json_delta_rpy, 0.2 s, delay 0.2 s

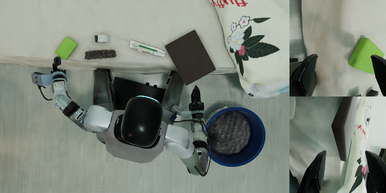R 182 -202 480, 92 28 -28, 27 7 96, 57. L 134 402 478, 48 37 -79, 81 16 57, 78. Camera 145 3 1895, -3 0 -100, 25 -97 -1

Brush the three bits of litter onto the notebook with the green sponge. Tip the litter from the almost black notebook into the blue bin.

{"right": {"position": {"x": -0.2, "y": -0.2, "z": 0.2}, "grip": 0.73}, "left": {"position": {"x": 17.4, "y": -0.1, "z": 12.5}, "rotation": {"roll": -11.5, "pitch": -2.2, "yaw": 9.7}}}
